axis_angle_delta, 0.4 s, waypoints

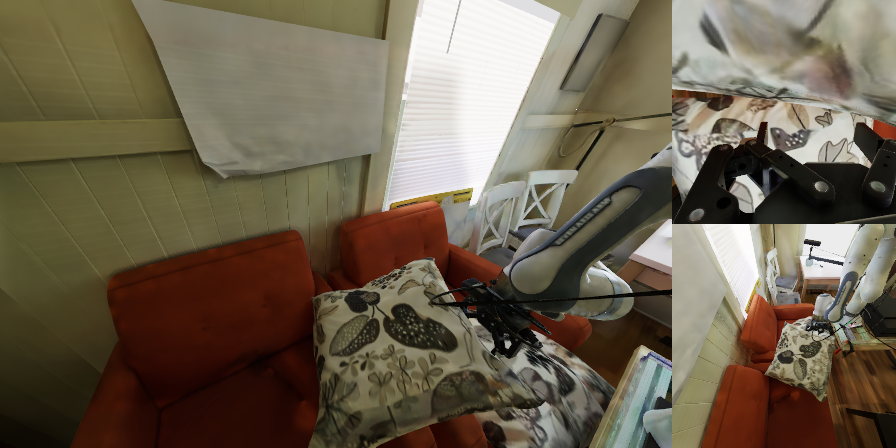R 341 162 -11, 3 28 -96, 99 -17 -2, 87. Camera 256 663 548, 73 -45 -52, -50 -86 3

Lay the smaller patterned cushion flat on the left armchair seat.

position: 0.1 -2.8 -0.7; rotation: -0.26 0.31 -0.92 0.2; gripper: 8.8
